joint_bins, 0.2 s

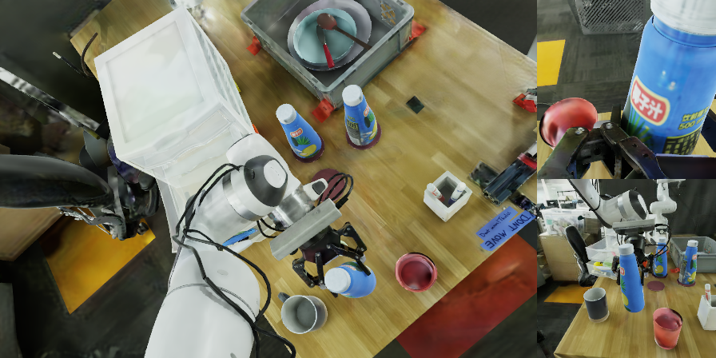R joints -4 43 13 -88 -36 76 -17, 494 -89 175, -66 -56 -50, -62 78 -8, 67. Camera 467 -203 979, 26 35 -90, 11 -94 -33

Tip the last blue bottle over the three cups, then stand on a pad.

109 117 135 115 139 147 95 84
